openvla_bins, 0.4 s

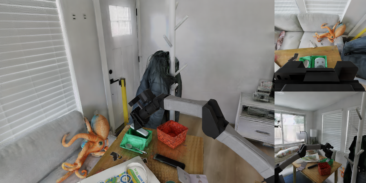R 2 208 937, -63 54 56, 45 -34 83, 36. Camera 623, -6 -93 -36

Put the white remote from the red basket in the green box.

128 126 127 129 127 129 86
